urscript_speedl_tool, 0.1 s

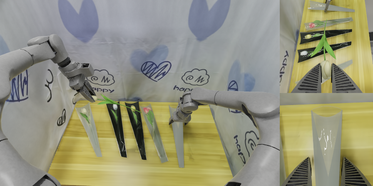R 240 906 638, 1 96 28, 100 1 -7, 90. L -259 647 625, 32 95 1, 2 1 -100, 29. Camera 937, 0 70 72, 100 1 0

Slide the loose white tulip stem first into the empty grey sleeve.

speedl(in_tool([-0.005, -0.003, 0.017, 0.00, 0.00, 0.00]), a=5) # right
rq_move(62) # right
speedl(in_tool([0.000, 0.000, 0.000, 0.00, 0.00, 0.00]), a=5) # left
rq_move(203) # left
